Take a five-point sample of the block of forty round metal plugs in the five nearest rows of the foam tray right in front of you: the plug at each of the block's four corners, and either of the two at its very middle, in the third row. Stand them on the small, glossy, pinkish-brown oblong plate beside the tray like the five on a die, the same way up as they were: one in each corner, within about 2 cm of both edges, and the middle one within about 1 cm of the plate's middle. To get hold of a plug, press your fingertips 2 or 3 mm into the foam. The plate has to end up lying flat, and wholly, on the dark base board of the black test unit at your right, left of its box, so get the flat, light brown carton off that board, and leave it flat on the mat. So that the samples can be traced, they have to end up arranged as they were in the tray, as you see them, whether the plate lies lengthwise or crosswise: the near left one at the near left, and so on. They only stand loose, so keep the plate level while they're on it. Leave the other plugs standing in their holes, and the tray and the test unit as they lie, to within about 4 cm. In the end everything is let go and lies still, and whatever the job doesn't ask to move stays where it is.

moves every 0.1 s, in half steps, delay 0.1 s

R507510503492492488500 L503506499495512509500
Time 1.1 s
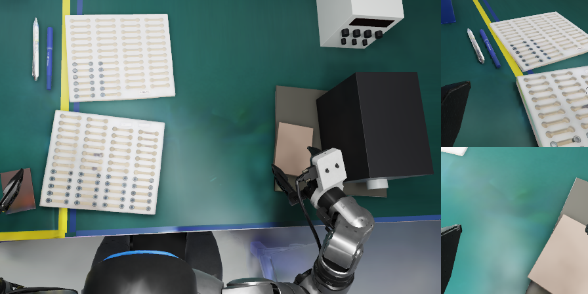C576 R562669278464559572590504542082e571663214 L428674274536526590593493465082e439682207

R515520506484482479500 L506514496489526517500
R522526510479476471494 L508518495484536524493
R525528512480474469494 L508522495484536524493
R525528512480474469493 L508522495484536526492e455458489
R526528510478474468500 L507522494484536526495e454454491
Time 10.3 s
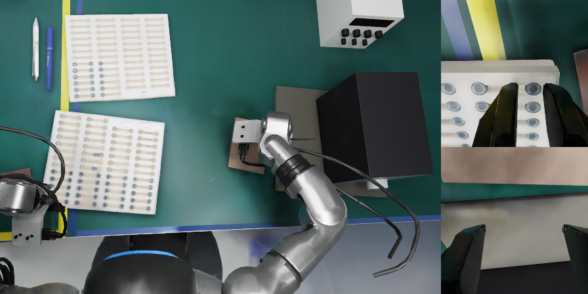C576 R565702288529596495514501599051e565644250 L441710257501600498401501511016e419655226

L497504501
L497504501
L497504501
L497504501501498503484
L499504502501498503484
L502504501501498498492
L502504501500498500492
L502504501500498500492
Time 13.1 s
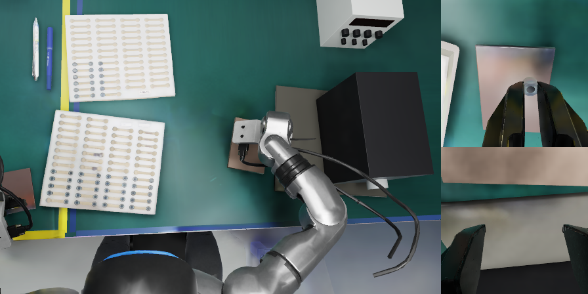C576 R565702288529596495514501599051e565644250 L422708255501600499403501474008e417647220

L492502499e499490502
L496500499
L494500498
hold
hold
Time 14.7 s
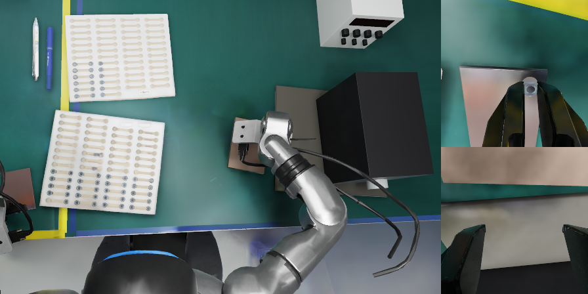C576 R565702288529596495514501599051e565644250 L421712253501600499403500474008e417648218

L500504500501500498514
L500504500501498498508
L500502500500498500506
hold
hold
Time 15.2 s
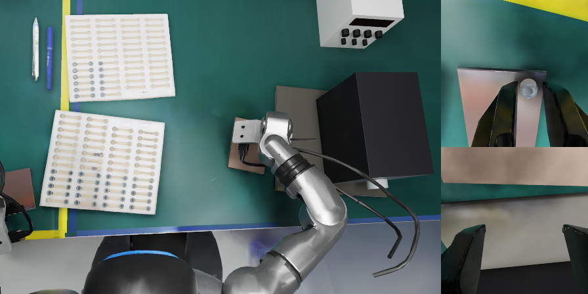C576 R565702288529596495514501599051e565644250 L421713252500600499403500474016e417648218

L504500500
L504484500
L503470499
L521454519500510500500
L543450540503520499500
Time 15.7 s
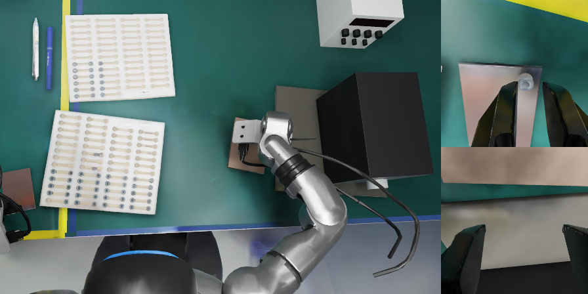C576 R565702288529596495514501599051e565644250 L421708254499600499404499474016e417647220

L561470549499528497500
L563496537492530499500
L559512531490528498500
L533512515490518503500
L525510514492514503500
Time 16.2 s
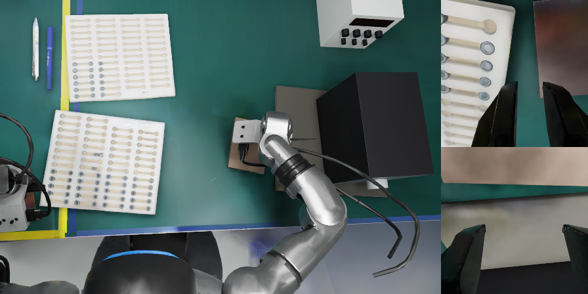C576 R565702288529596495514501599051e565644250 L434705265502600501400502494016e419650230

L523506517497514503500
L528504521498514499500
L521502517497512501500
L518500515498510499500
L515500512500510500500
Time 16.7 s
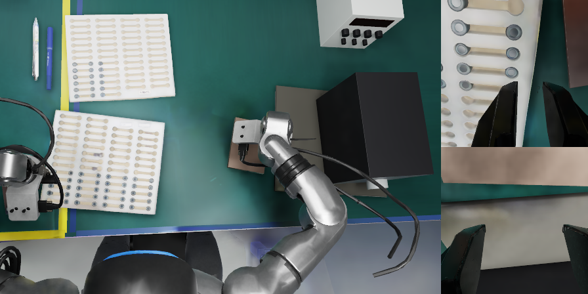C576 R565702288529596495514501599051e565644250 L438706269501600499400501501016e422653235

L513500511500508500500
L512500513501508503500e506492517
L511500515499508502500e506490517
L508502512499506502500
L504502506
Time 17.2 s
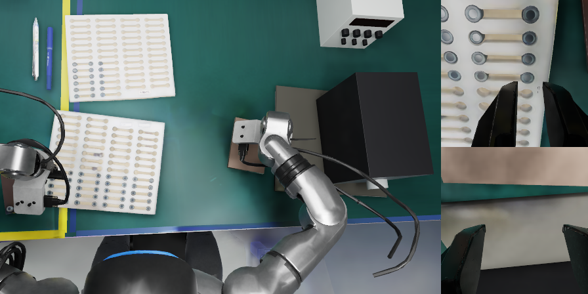C576 R565702288529596495514501599051e565644250 L442706272501600498400501507016e424653239

hold
L500498504
L500498504
L500498504
L501498503
hold
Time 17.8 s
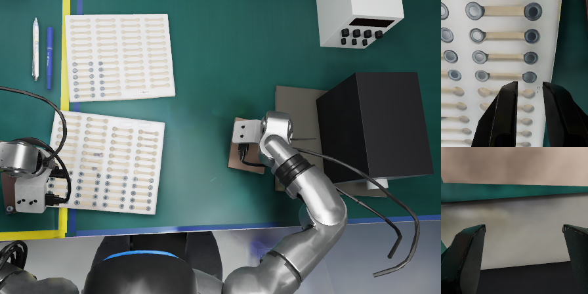C576 R565702288529596495514501599051e565644250 L442706272501600498400501507016e424653240

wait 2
R499498497497484503495 L499510502
R500498496495468507495 L499522502
R498498493495458509494 L497524501
R498498495496454509500 L496518500
R495498496496454511494 L496512500
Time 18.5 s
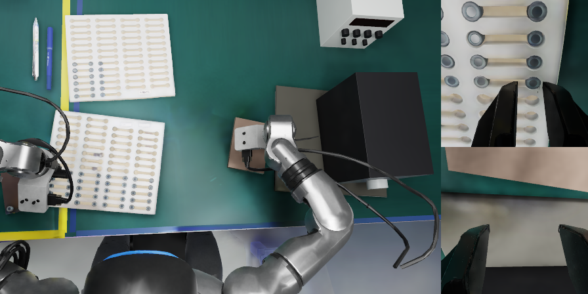C576 R566702287527596497497503600045e567643248 L442709273501600498400501508016e425655240

R496498494494454510500 L496512499
R496498494494454510494 L496508499
R497500492494454510500 L498506499e496488500
R499500491494454510494 L497506497e496486500
R501498492494454510500 L497508497
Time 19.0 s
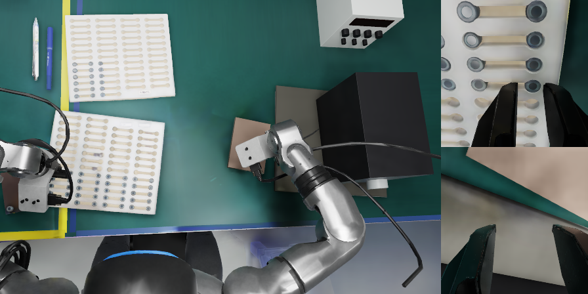C576 R564701286518598502460506591035e571640244 L442710273501600499400501508016e425655240

R503498493495454509494 L500506494497500501483
R504500491495454509500 L500506494497500501483
R506500490493456506494 L502498494498500499492
R506500490493456506500 L502492494498500499492
R506498490493456506494 L502480494498500499492
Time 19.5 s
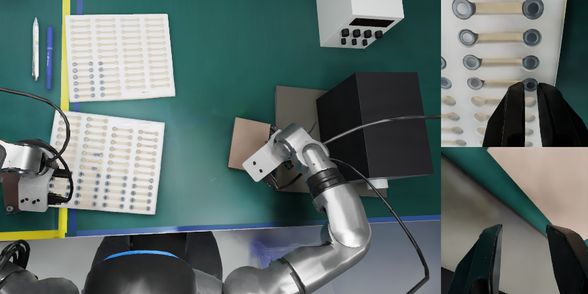C576 R564701284510599503434504575028e571638243 L442710273500600499400500508008e425654240

R508498490495454509500 L501470496
R508498490493454508494 L474468494499486497492
R509498488493456508500 L449474489499474497492
R504500489493458506494 L427484489499464497492
R507500488493464506500 L431494491501464496492e485474477
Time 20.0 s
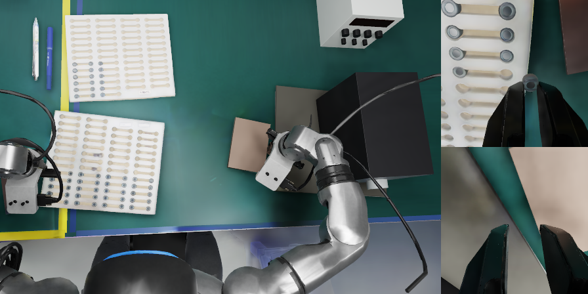C576 R564701283502600502411501546019e571638244 L434705271500600498400500497008e422649238

R505500491494470504500 L436498495501468498492e491478484
R507498494497482503500 L440504494499476502492
R506500496498492499500 L455508495500482500492
R505500498 L457508494501488503492
L465506495502490501492
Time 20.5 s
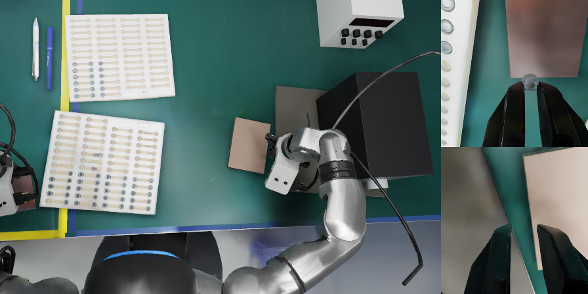C576 R564701282500600500406500533017e570638245 L424705270502600499402501481008e421647235

L469502497501492503492
L474502496499492502492
L476502495499492502492
L476504495499492502492e499486502
L477502498500492500492e499486502
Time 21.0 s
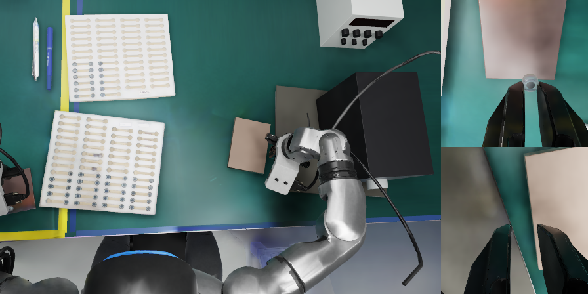C576 R564701282500600500406500533017e570638245 L420706270502600499403501477008e421647235

L479504494499494502492
L484506492
L493502497
L491500496
L493500497
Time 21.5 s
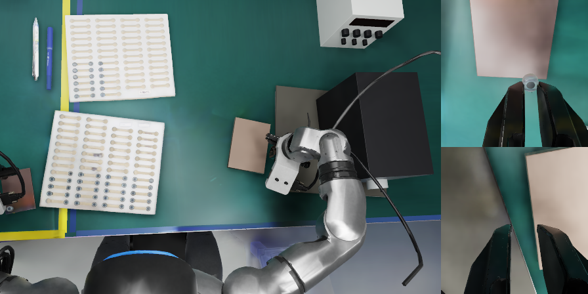C576 R565701282500600499406500533017e570638245 L419707270502600499403502475008e421646235

L493500497
L494500498
L496500499
hold
hold
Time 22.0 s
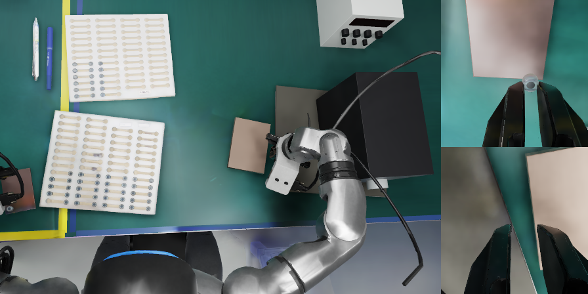C576 R565701282500600499406500533017e570638245 L418707270501600499403501474008e421646235

hold
L498512499
L497524501
L497526501
L499522502
L500516500
L500516500
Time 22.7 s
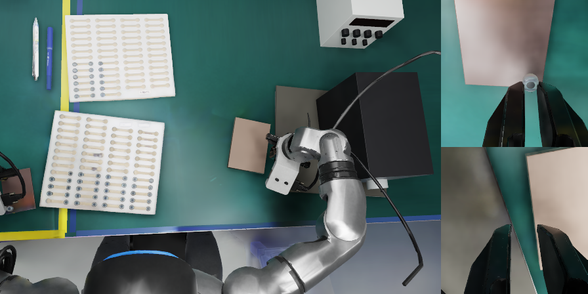C576 R565701282500600499406500533017e570638245 L417711270501600499403501474008e421647236

L502512501
L502510501
L503508499
L503506499
R488498498500498500500 L503504499498500499514
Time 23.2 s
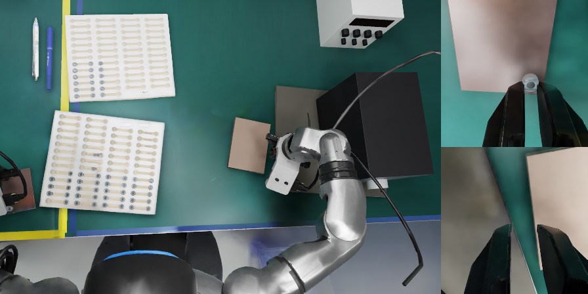C576 R565701282500600499406500533017e570638245 L417712270501600500403501474008e421648236

R477496493500494500500 L503504499498500499509
R463496490501492503500 L503488499498500499506e499484502
R454498487500490504500 L502470501e496474499
R451500483499490502500 L518448505
R449500483499490502500 L533440504
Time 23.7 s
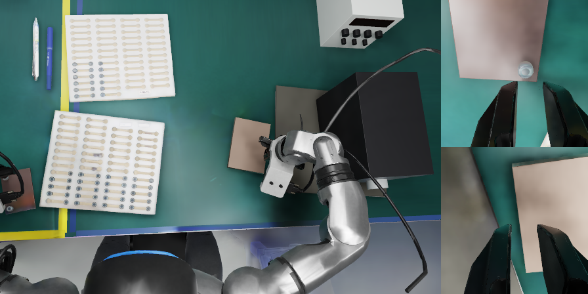C576 R560700280501600500404501529017e571637244 L416709270499600500404499473017e421646236

R460502487499494502500 L535450505
R450504481499496504500 L547460512
R433504472499494502500 L557468520
R421504466499494504500 L567466526
R417504464499494502500 L550480515
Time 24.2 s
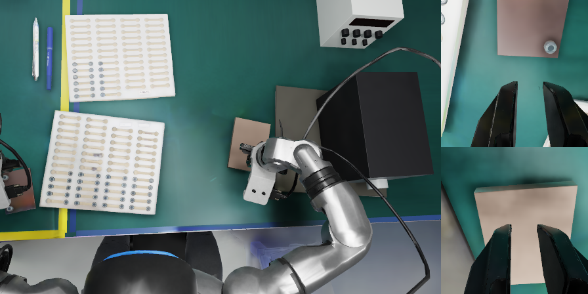C576 R549700277501600501403500523017e571637243 L423699273499600499404499473017e421642237

R418504462497494501500 L528492504
R410504461497492503500 L515498501
R441504471497496503500 L511498504
R440502473499496504500 L511498504
R434502471499494502500 L509498505
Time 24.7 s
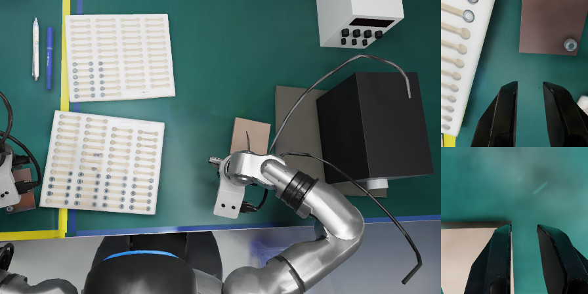C576 R534701270501600501402501520017e569641246 L427697274500600498404499473017e422641238

R416502462497492501500 L507498505
R444500472 L505498504
R447500476500496500500
R440502473500494500500
R419504465501492503500
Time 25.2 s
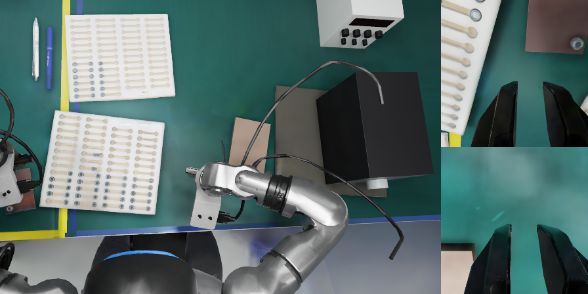C576 R522701265500600499401501516017e564645251 L428697275501600499404501474017e422641238

R447502476
R449500476500496500500e456502532
R442500473501494498500e442500540
R427504461498492499500
R452508462496496500500
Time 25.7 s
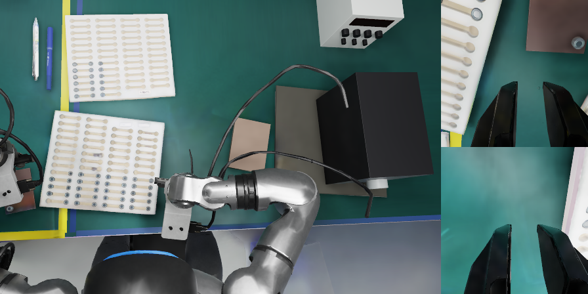C576 R506701259500600500401500510017e553648259 L428697275501600499404501474017e422641238

R462508475
R464508482e454492519
R460510482e449486521
R472510485
R478512479494498498500
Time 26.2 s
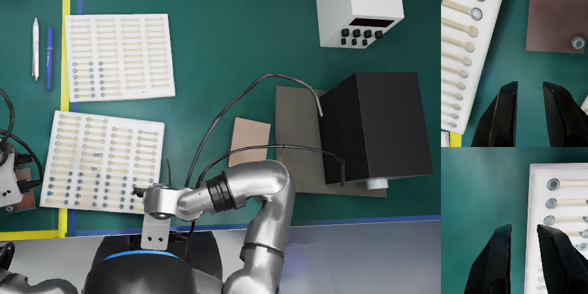C576 R499703256500600502400500509017e543649263 L428697275501600499404501474017e422641238

R479508483 Le500490500
R480504486 Le500488500
R482504487e474488507 L496504494
R481504488e473484509 L493506491
R484506485 L497502497
